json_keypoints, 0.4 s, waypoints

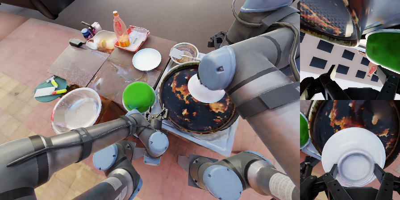R 399 -180 313, 0 -1 -100, 24 -97 1, 79. L 315 62 122, 96 8 -25, -18 91 -37, 88. Camera 76 -1 759, 39 16 -91, 19 -98 -10
{"right": {"points": [398.9, -179.2, 432.9, 387.2, -132.0, 312.6, 411.2, -228.1, 313.3]}, "left": {"points": [199.1, 51.7, 152.6, 305.2, 110.9, 102.3, 324.2, 12.6, 141.7]}}

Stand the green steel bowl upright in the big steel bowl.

{"right": {"points": [398.8, -179.2, 433.1, 392.2, -151.7, 312.9, 406.3, -208.3, 313.3]}, "left": {"points": [196.3, 74.2, 79.7, 283.9, 126.6, -3.2, 327.2, 63.9, 72.9]}}
